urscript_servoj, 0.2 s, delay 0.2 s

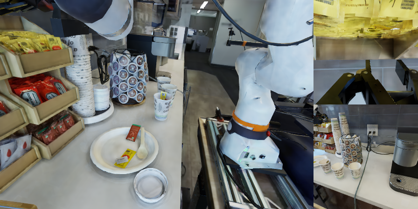R joints 20 9 1 -123 28 205 -23, 724 173 394, 93 14 -34, -15 99 0, 45. Camera 282 516 393, 10 -88 -46, -98 -16 9
servoj([0.3420, 0.1504, 0.0154, -2.1476, 0.4851, 3.5726, -0.3993])
rq_move(125)

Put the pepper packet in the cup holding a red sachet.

servoj([0.3453, 0.1447, 0.0147, -2.1483, 0.4909, 3.5601, -0.4087])
rq_move(127)
